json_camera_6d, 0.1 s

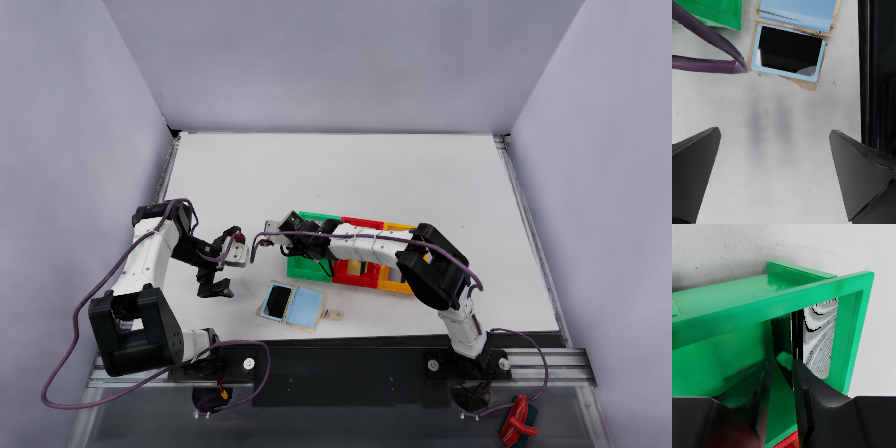R -52 36 1021, -21 -10 97, 17 -98 -6, 16. L -241 121 883, 67 41 62, -5 86 -52, 90. Camera 957, 1 -52 -86
{"right": {"position": [-0.052, 0.036, 1.021], "rotation": [-0.965, -0.148, -0.219, 0.166, -0.984, -0.064], "gripper": 0.016}, "left": {"position": [-0.241, 0.121, 0.883], "rotation": [0.739, -0.318, -0.594, -0.047, 0.855, -0.516], "gripper": 0.090}}

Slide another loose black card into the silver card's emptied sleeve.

{"right": {"position": [-0.054, 0.037, 1.017], "rotation": [-0.962, -0.156, -0.222, 0.174, -0.983, -0.064], "gripper": 0.016}, "left": {"position": [-0.241, 0.121, 0.883], "rotation": [0.740, -0.316, -0.593, -0.048, 0.856, -0.515], "gripper": 0.089}}
